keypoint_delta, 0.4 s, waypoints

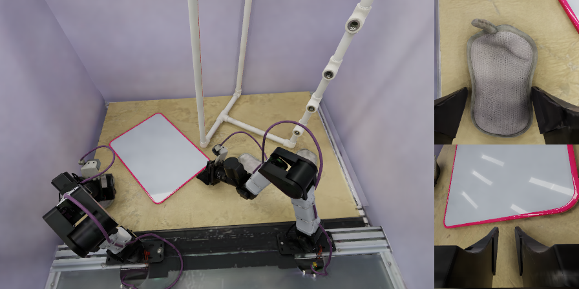R -80 886 444, -80 34 50, 60 55 58, 24. L -483 892 371, -8 76 64, 99 1 11, 89. Camera 915, -1 83 56, 100 2 0

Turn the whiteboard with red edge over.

R486499460488467505527457555 L494439526495488513503481521
